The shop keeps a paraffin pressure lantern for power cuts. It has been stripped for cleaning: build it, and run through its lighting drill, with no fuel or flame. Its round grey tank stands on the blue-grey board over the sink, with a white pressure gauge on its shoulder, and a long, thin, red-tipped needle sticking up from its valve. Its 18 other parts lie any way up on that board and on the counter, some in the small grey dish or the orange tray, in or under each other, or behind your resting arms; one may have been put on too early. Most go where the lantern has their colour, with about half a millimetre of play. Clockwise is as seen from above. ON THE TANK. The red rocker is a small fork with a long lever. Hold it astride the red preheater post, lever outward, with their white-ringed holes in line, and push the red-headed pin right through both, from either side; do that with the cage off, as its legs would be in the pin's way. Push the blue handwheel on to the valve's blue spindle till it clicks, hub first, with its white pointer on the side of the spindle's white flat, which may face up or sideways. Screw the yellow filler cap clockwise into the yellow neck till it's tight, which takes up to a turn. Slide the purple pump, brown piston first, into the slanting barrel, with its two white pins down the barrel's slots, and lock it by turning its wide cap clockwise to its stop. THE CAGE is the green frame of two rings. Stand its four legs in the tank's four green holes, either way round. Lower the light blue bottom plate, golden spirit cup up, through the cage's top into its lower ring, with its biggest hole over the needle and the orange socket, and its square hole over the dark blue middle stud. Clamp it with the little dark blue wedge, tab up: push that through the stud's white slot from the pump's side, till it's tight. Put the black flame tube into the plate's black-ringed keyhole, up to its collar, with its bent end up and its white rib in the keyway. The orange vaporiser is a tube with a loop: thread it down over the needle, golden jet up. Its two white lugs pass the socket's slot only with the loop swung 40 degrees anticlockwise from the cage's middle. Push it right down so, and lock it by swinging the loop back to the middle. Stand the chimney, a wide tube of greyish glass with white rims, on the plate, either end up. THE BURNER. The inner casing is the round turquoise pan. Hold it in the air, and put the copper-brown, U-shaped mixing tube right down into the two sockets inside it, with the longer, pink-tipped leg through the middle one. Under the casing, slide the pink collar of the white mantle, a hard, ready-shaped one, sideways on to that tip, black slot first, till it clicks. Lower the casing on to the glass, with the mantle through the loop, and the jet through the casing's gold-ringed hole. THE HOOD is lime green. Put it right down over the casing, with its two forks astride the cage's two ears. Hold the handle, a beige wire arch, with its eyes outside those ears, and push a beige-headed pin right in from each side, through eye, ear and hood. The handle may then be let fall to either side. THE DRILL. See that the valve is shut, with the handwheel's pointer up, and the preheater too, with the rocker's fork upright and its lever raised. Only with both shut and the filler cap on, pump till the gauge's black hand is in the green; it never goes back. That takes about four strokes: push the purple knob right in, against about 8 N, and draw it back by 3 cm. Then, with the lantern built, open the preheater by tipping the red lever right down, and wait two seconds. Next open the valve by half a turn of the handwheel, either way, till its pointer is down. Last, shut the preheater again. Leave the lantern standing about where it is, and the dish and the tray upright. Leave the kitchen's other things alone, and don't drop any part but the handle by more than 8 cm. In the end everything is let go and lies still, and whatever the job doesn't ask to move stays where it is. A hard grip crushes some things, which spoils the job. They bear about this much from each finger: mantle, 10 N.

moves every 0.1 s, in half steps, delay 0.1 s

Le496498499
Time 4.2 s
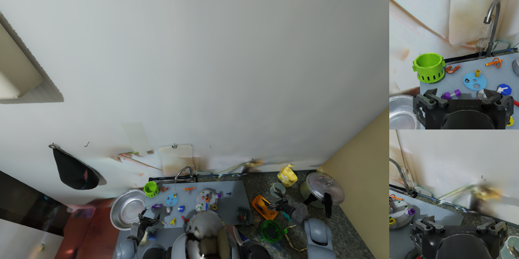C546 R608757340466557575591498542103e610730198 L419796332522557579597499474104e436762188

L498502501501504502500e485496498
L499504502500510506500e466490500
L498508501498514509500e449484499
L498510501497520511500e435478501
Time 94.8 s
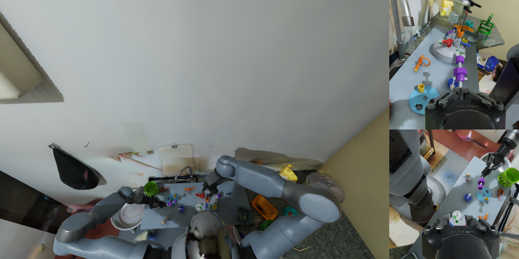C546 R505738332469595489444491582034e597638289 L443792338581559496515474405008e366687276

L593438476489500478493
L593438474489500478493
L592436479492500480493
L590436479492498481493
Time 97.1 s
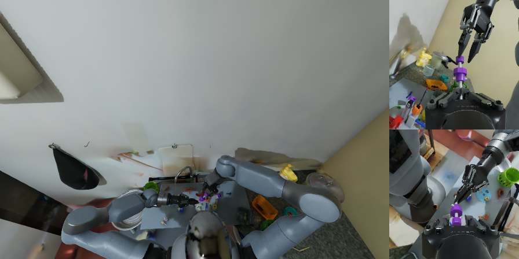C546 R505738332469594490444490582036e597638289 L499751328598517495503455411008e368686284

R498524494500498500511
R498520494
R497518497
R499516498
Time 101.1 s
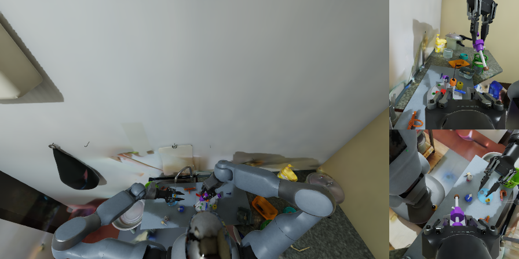C546 R503746331469594490443490581032e596639292 L473767342590543504509490401033e365688273

L485534513506498505500
L484536511506500507500
L484536511506500507500
L488528510506500505500
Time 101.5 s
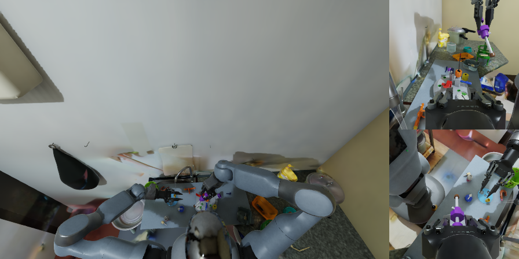C546 R503746331469594490443490581032e596639292 L470773344589546506509495401033e365688275

L490524507
L492518507503500503500
L493516504
L495514504503500503500
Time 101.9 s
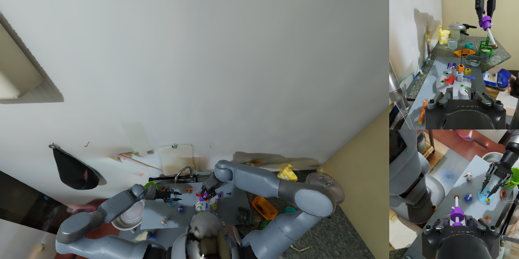C546 R503746331469594490443490581032e596639292 L469776346588548507509498400033e366688277

L493516504
L493514504
L493516504501500504500
L497510503
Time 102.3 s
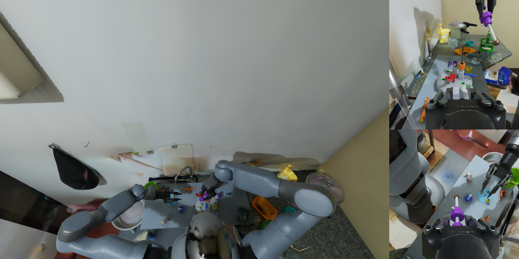C546 R503746331469594490443490581032e596639292 L468778346587549508509500400033e366688278

L498504501
hold
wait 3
R503502510502502499490e498500501
R511512536509504502490e503504503
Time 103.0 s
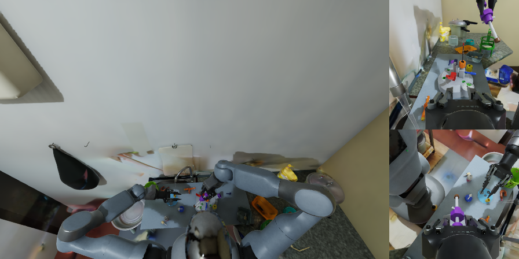C546 R503746331469594490443489581032e596639292 L468779347586550508509500400033e366688278

R524526574516504506490e510510505
R539538601521506508490e517516509
R555548619525508507490e521520513
R571556625528506508490e525524513
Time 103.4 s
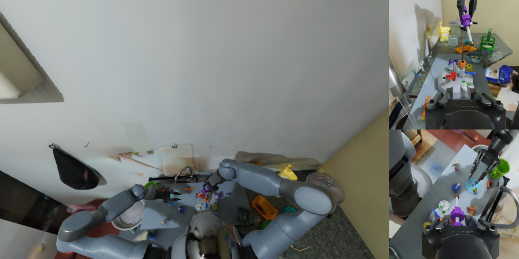C546 R509751348465593505445475580032e599641293 L468779347586550508509500400033e366688278

R586566620528504508490e529528512
R600574604526504509490e531530512
R606580581523500508490e532532509
R608586553519496507490e532534509
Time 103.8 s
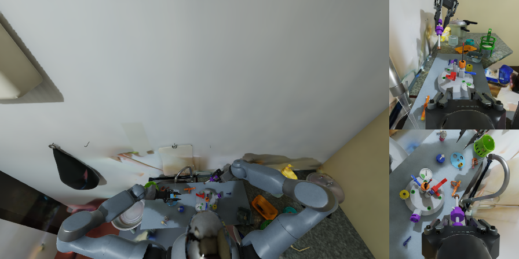C546 R526764372458587525448454572032e604647295 L468779347586550508509500400033e366688278

R604590521513494509490e530534508
R600590491507494508490e529532506
R590588467502492508490e526532505
R577580450498492509490e524530503
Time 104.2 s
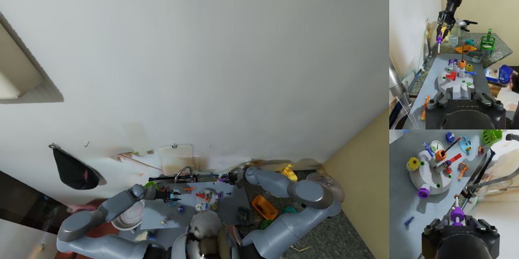C546 R546781376451581531447444563032e610653297 L468779347586550508509500400033e366688278

R564570441494494508490e521526502
R551556441494494508490e517522501
R538540451493496506490e511516501
R524526468e507508502
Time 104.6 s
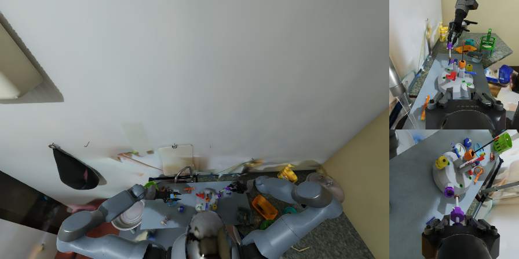C546 R558794363444579525447442562032e615658297 L468779347586550508509500400033e366688278

R509510489e502504501
R503504497
hold
hold
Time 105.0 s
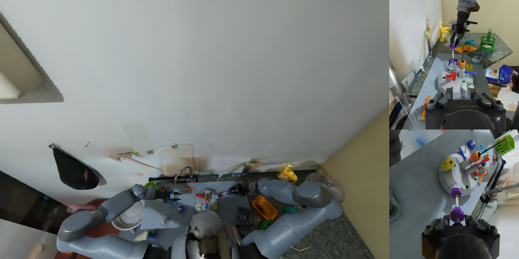C546 R559795362444579525447443562032e615659297 L468779347586550508509500400033e366688278

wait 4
R497504497
R493506496
R488506495
R487506498
R485506498
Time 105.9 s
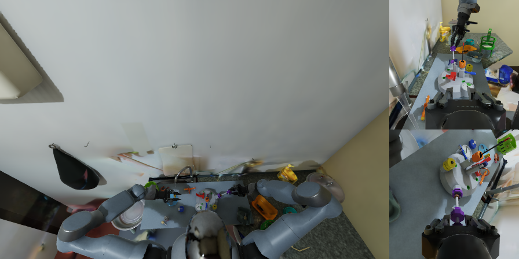C546 R558797361444579525447443563032e615660298 L468779347586550508509500400033e366688278

R484506496
R478510496
R472516496
R469518493
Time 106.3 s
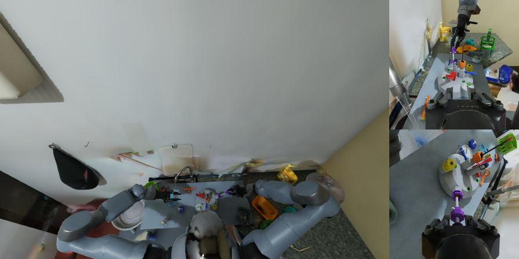C546 R555799361444579525447443563032e615661299 L468779347586550508509500400033e366688278

R470516492
R475514495
R484506496
R489506497
